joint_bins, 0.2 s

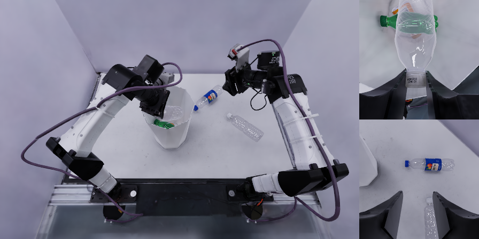R joints 10 82 95 -49 -22 -24, 365 -188 343, 68 50 -53, 65 -75 13, 48. L joints -38 95 114 -84 4 -12, 250 91 295, 30 -30 -91, -46 -88 14, 28. Camera -111 9 854, 51 0 -86, 0 -100 0

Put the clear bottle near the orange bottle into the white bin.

128 128 128 128 128 128 131 126 128 123 131 126 130 0
